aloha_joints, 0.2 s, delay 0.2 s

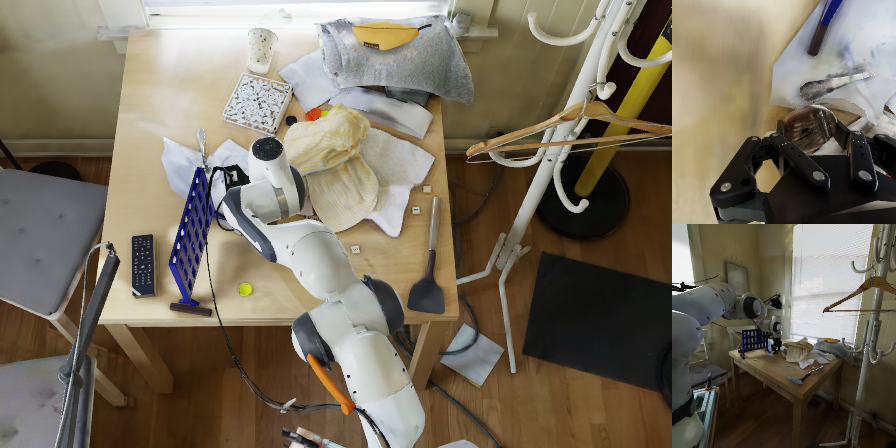R joints 48 64 -4 -57 6 126 102, 550 583 32, 2 8 -100, 84 53 6, 65. Camera -254 72 1835, 42 17 -89, 38 -93 0
[0.843, 1.124, -0.071, -0.996, 0.102, 2.193, 1.778, 0.74]

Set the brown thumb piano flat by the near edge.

[0.867, 0.933, -0.076, -1.240, 0.099, 2.226, 1.785, 0.28]
